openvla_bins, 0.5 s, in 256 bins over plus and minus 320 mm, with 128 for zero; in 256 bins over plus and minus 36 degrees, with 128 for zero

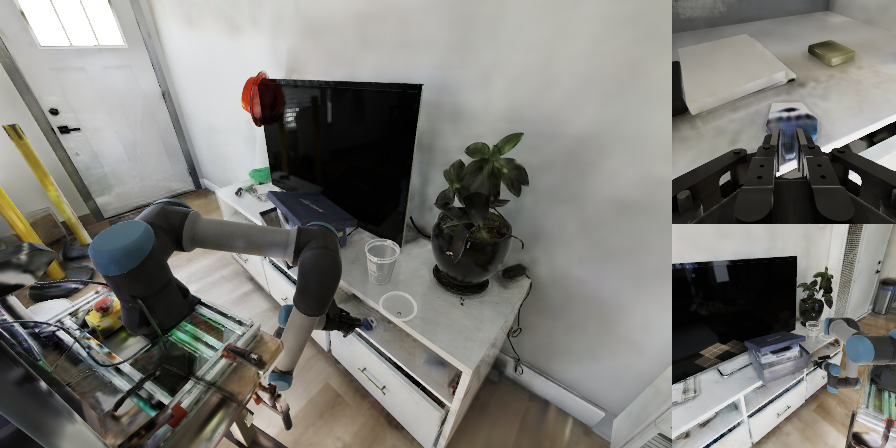R 79 378 1032, 85 25 46, 29 49 -82, 13. Camera 1200, -5 -85 -52

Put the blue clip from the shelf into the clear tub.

123 122 122 128 128 128 0
